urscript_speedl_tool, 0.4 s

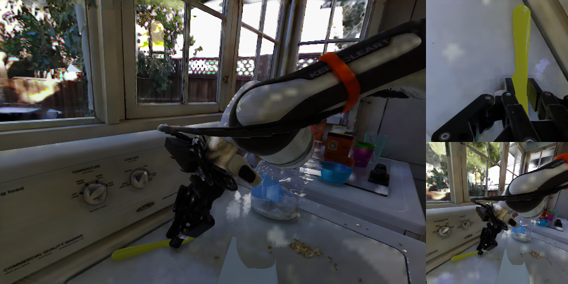R -56 297 351, -45 87 -21, -43 0 90, 23. Camera 313, 2 26 97, 100 -7 0

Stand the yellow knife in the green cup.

speedl(in_tool([-0.003, -0.111, -0.210, 0.06, -0.16, -0.12]), a=5)
rq_move(254)
